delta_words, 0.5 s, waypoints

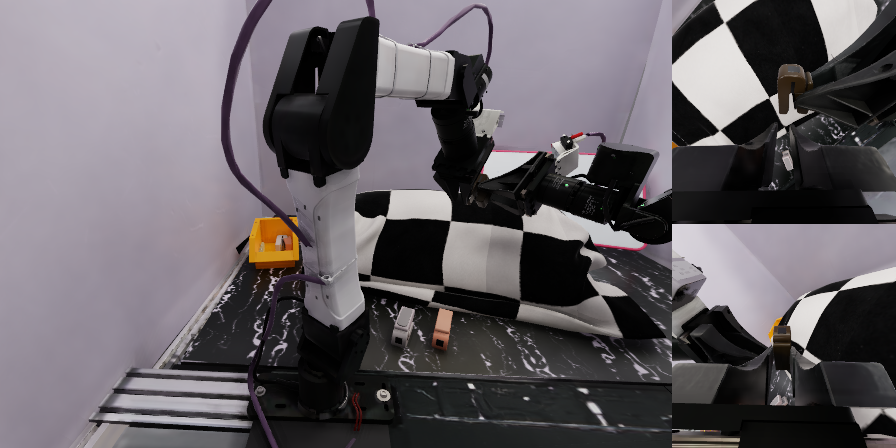R 310 169 620, -59 -8 80, 54 70 47, 24. L 248 175 602, 47 73 50, 71 2 -70, 18. Camera 406, 0 37 93, 100 -1 0

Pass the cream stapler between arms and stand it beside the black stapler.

R right 204 down 14 near 5 tipnear 26 cw 5 tipright 26 close 24 L left 158 down 8 away 86 tipnear 7 ccw 16 tipleft 3 open 6
